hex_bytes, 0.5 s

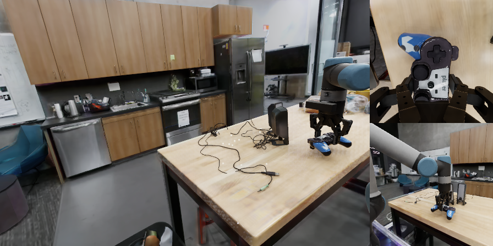R 532 324 660, 0 100 1, -38 -1 93, 54. Camera 383, -3 30 95, 99 10 0

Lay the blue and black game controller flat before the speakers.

7FF8028258068078011D4
